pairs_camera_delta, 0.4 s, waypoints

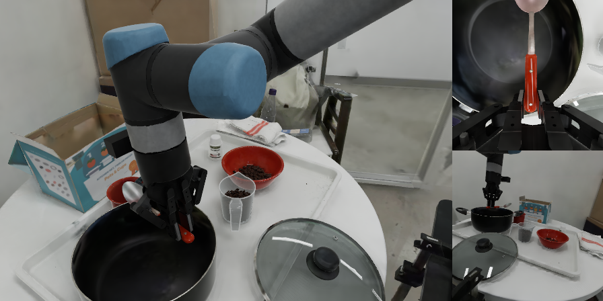R -75 120 521, 12 87 48, 69 -42 59, 16. Camera 544, 0 -84 -55

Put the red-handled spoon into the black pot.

position x=-12 y=+19 z=-31 rotation rx=+0.7 ry=-1.5 rz=+2.3 grip=-16
